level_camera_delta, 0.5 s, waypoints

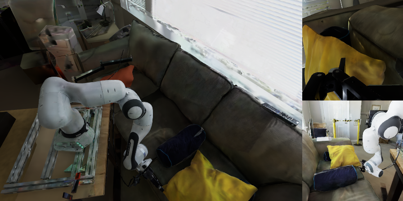R 74 1122 156, 71 27 -65, -3 93 36, 81. Camera 1353, 0 78 63, 100 0 0

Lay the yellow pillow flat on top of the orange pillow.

R515501488499501499501
